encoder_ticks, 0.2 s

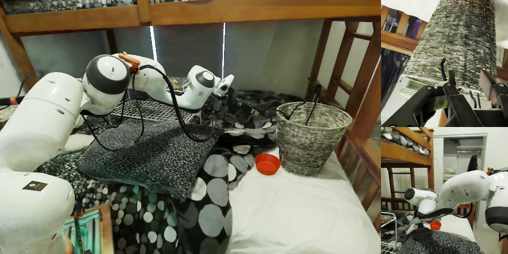R joints 60 59 -51 -70 -21 136 71, 804 276 245, 66 -53 -54, 48 84 -24, 37. Camera 233 -357 629, 32 81 -48, 92 -39 -5
2736,2724,1471,1247,1811,3596,2860,37

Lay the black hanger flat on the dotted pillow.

2755,2724,1443,1239,1798,3576,2888,37
